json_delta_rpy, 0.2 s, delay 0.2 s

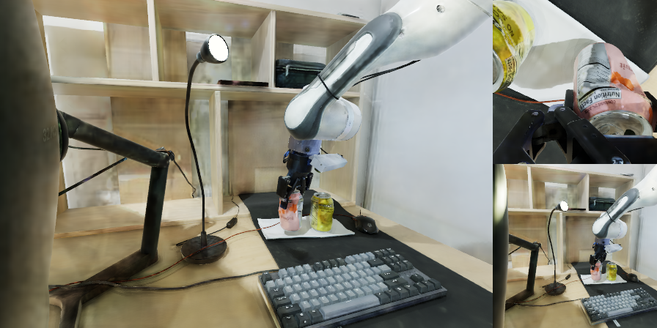R 723 146 110, 16 11 -98, -54 84 1, 67. Camera 123 383 339, 97 -16 -16, -16 -99 0

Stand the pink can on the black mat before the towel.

{"arm": {"position": {"x": -19.0, "y": -2.5, "z": -0.8}}}
